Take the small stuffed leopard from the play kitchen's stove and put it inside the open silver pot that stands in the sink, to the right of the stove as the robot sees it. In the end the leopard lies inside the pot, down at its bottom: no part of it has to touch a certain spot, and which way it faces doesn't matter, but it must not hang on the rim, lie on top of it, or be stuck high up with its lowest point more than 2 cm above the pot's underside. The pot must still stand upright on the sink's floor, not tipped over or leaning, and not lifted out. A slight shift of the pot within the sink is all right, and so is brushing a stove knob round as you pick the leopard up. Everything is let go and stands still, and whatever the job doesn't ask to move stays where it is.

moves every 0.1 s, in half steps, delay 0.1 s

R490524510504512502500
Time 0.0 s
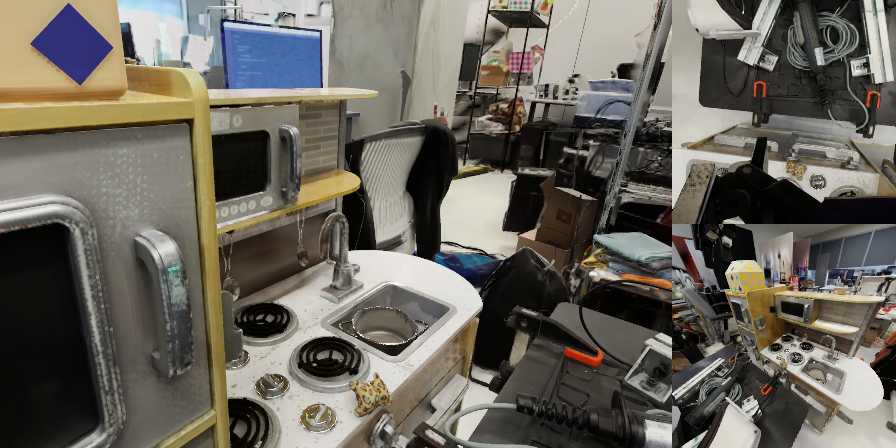C521 R552482333527596495445511417089e630407268

R480548522508526502500
R463592543514548504500
R451628559518566506500
R443652569518576508500
R441662571518582508500
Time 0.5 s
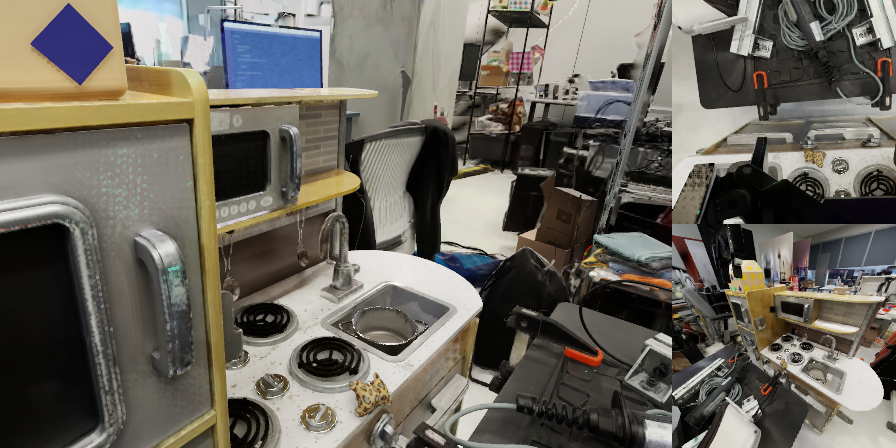C521 R547494338523597496427515433089e625405271

R439662569516584508500
R437662567516586508500
R435660565514588510500
R435662567514588510500
R437664567512588510500
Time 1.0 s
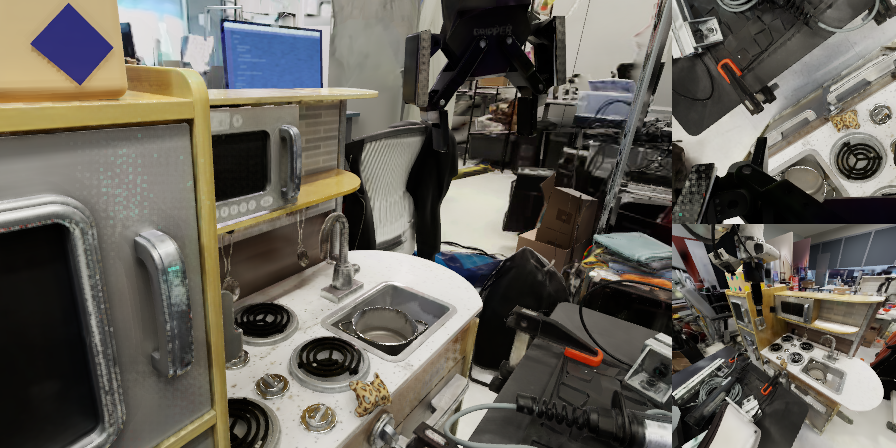C521 R537524351515599498403514481089e608403285

R439664569512586508500
R439666571510586508500
R437666573510586508500
R439670573508586510500
R441674573506586510500
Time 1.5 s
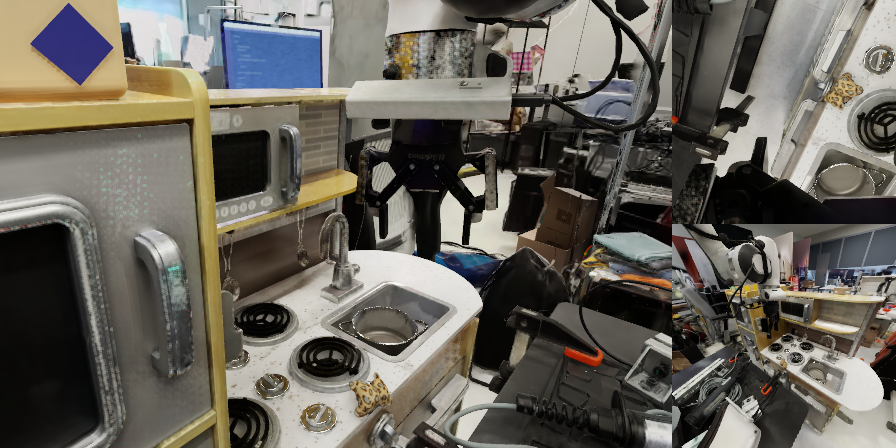C521 R527554361507600498407507536089e590410307

R449670567506582508500
R451664559506576508500
R457642547504560506500
R463624537504546504500
R473592529502530502500
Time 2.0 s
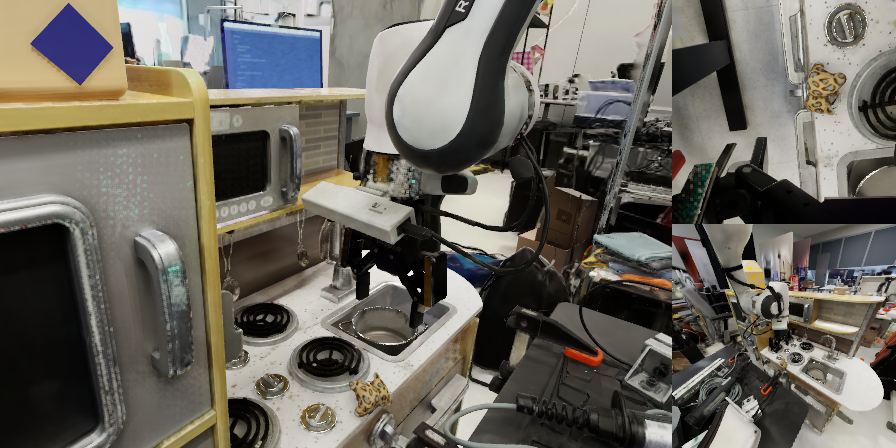C521 R520583369501600499433502574089e573426325

R478568524502518502500
R482538520502510502500
R486518516504506502500
R490504514
R492498510
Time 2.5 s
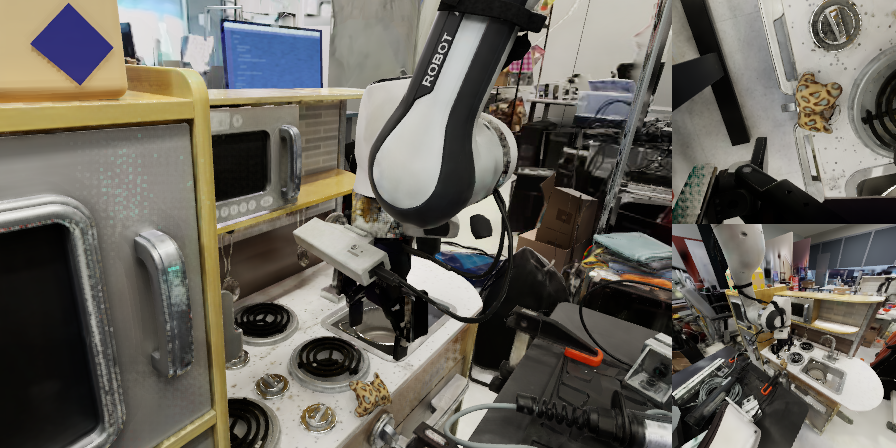C521 R518594371500600499440501580089e567435331

R494498510
R494498508
R496498506
R496500504
hold
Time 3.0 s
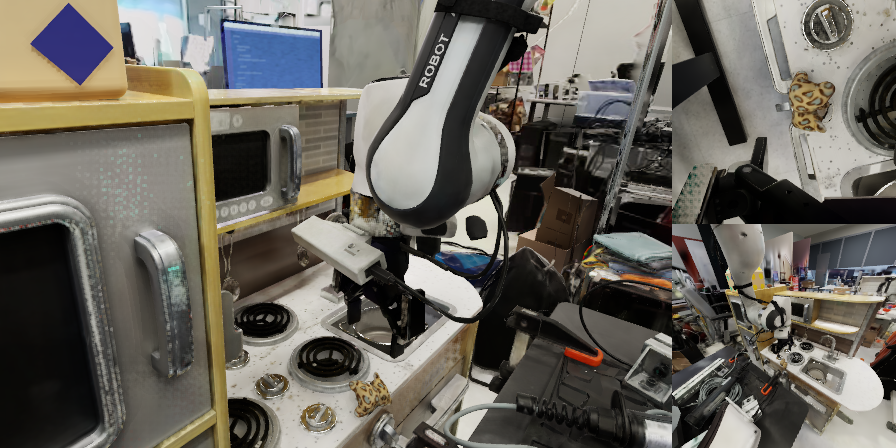C521 R518594372500600500440500580089e566435330

hold
hold
hold
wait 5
R504526498500500500483
R508552494500500500483
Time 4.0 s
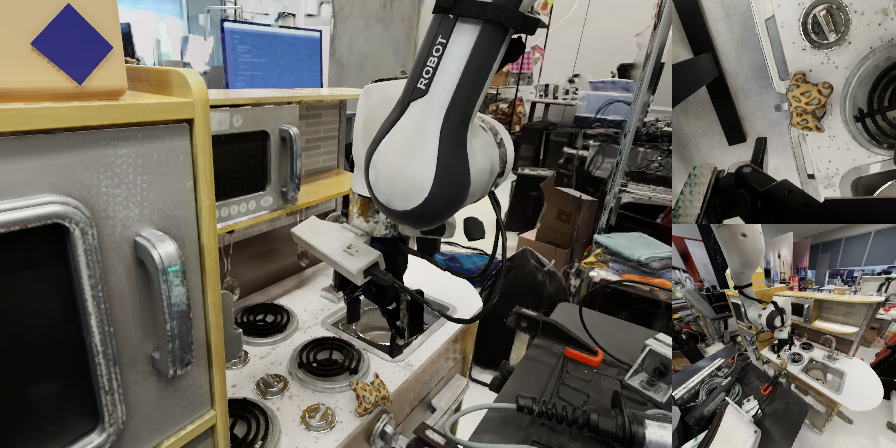C521 R517594373500600500441500581089e566436330

R510582494500502500486
R510600494
R504600498
R500590502
R496570504500500500486
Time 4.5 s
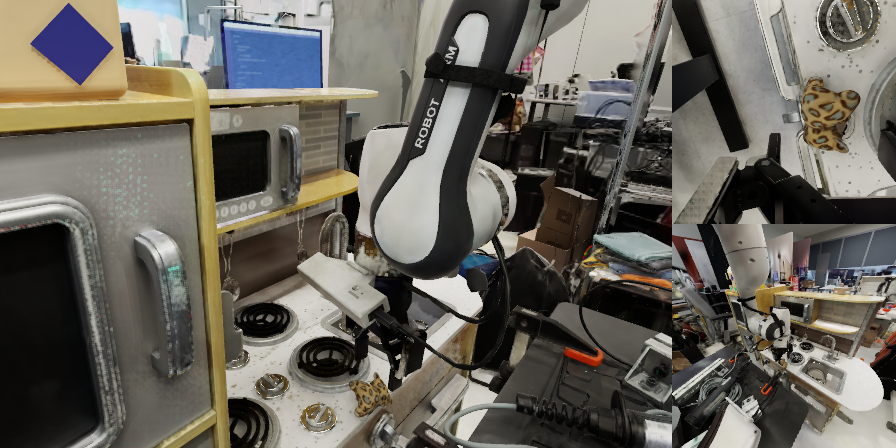C521 R520608371500600500442500581071e561445334

R494552506500500500486
R492528506500500500479
R494512506500498500490
R494502504500498500491
hold
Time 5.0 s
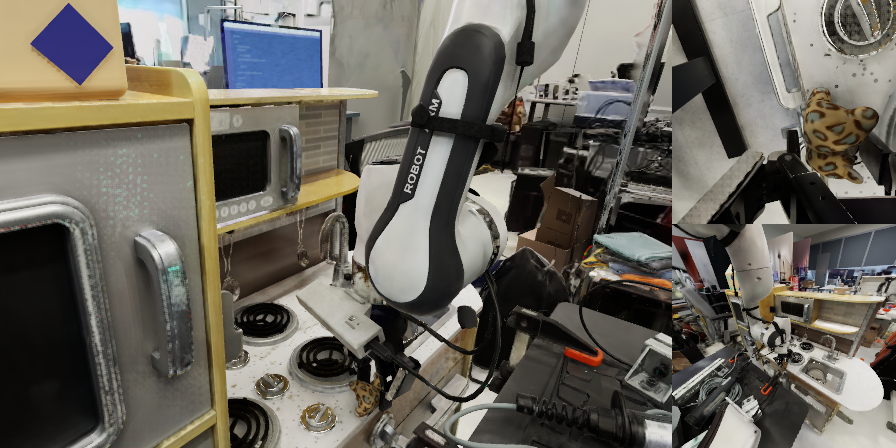C521 R519616372500600500442500582048e558453336

hold
hold
hold
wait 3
R502498500500500500460
R502498500500500500460
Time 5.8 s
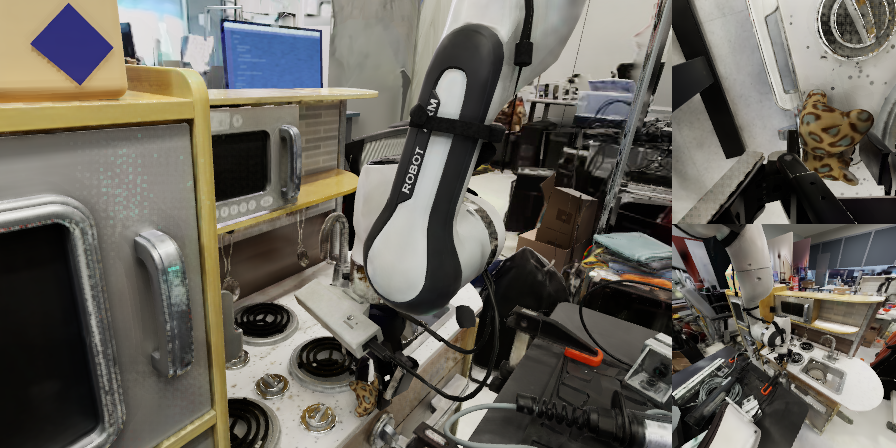C521 R519616372500600500442500581047e558453336

R502498500500500500460
R502498498500500500465
R502500498500500498474
R502500498500500498474
R502500498500500498474
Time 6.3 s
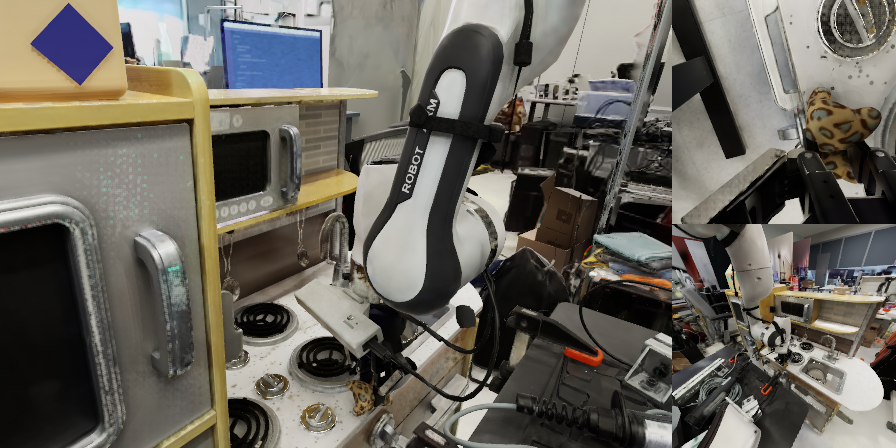C521 R519616372500600500442500581026e558453336

hold
hold
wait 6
R496482506
R494466512
R493436536
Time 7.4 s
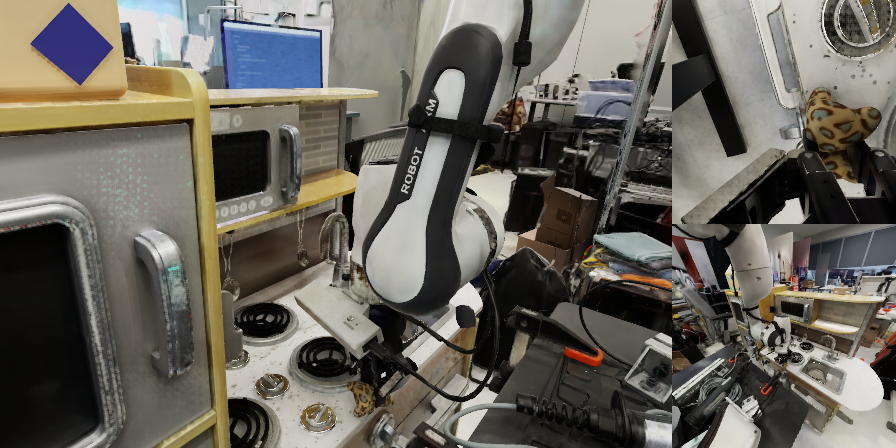C521 R519616372501600500441500581026e558452336

R493410558
R506400600506492502490
R519402636508482504490
R537428663512476502490
R547456677514472502490
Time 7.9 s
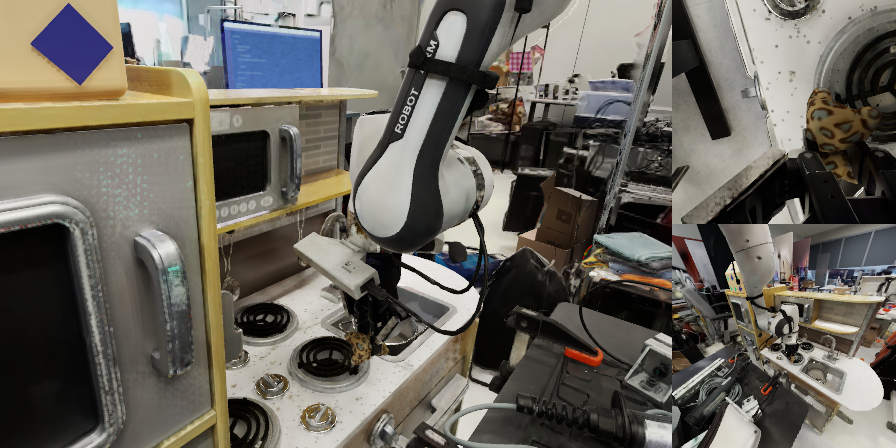C521 R518602387500600503439497579026e563445336

R551492673514470500490
R547518665514470500490
R537544641512474498490
R528562621510476498490
R518564592508482498490
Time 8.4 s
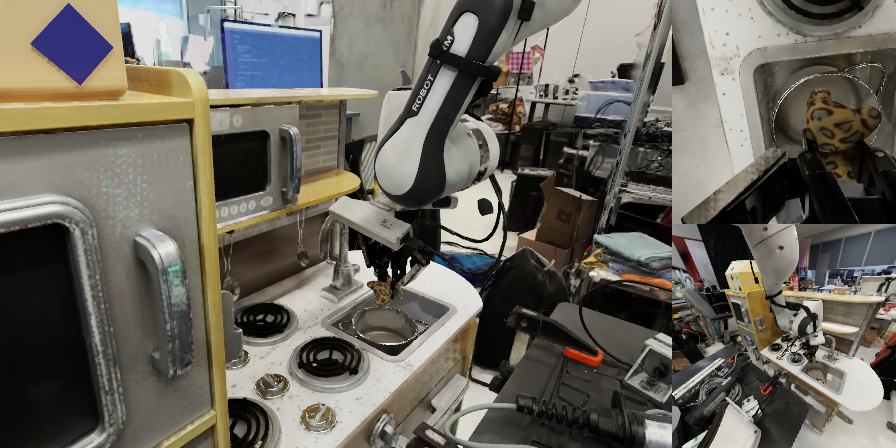C521 R528596414499599511429492570026e570447343

R509560570506486500490
R503544546504490500490
R499528530504492502490
R496516520502494502490
R498510516502494502490
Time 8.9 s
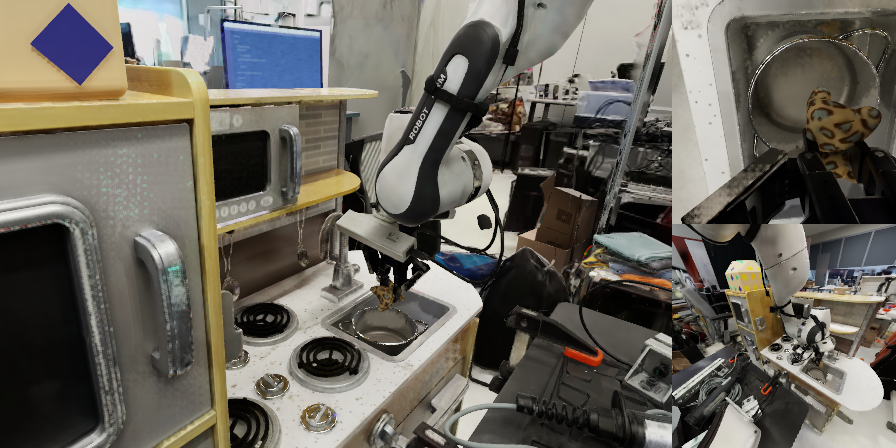C521 R530604425500599514425491565026e571457349

R500508514
R500510512
R500510508
R498510504
R496506502
